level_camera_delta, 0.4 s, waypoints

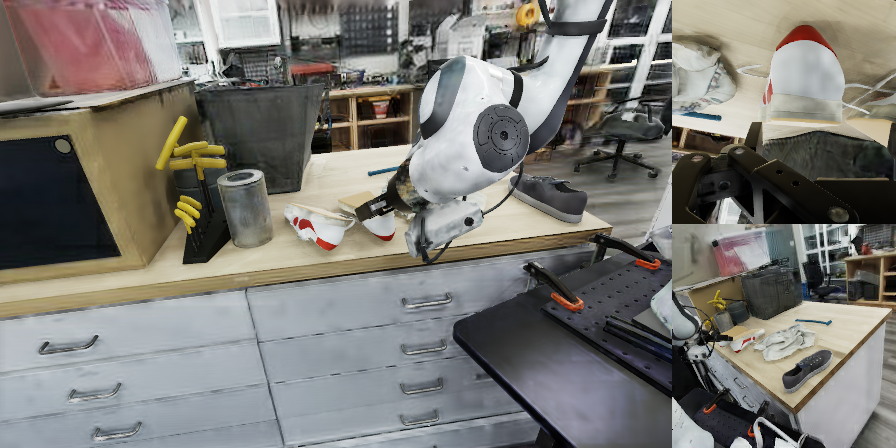R 72 292 614, -28 58 77, -90 13 -42, 88. Camera 384, -3 47 88, 100 7 0

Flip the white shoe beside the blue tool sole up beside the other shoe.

R501410523469501491500
